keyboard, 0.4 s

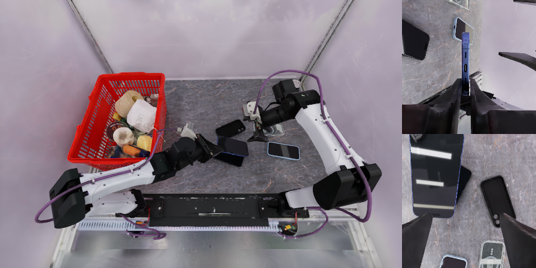R 162 623 370, -77 64 3, -10 -17 98, 83. L 52 656 304, 70 38 61, 45 -89 3, 8. Camera 851, -2 87 49, 100 3 0

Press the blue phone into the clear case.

R> a10 f12 s24 e2 j3 L> x8
